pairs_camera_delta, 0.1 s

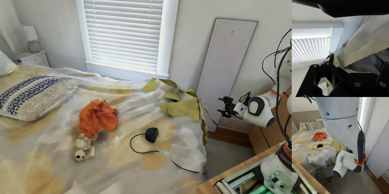R 544 54 1144, -43 -25 87, 8 94 32, 88. Camera 712, 4 -83 -56

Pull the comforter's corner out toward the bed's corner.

position x=-14 y=+27 z=+23 rotation rx=+0.4 ry=+0.3 rz=-0.7 grip=+1
